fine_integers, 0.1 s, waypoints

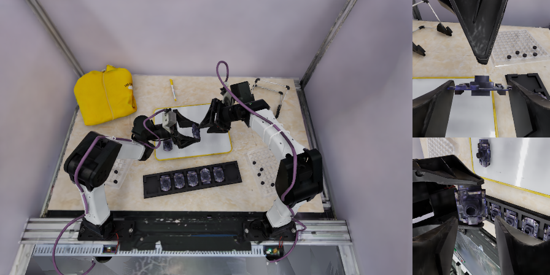R 350 -60 190, 23 72 -65, 2 -67 -74, 45. L 342 -23 165, 10 -99 10, -99 -10 3, 64. Camera -82 -48 931, 46 -2 -89, 0 -100 2
34978,-5971,18971,-22958,931,-2849,4529,34239,-2317,16523,12213,-10717,13127,6441

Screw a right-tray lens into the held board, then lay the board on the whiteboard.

33975,-8970,19971,-23437,-827,-2925,4437,34197,-2311,16552,12248,-10705,13065,2362
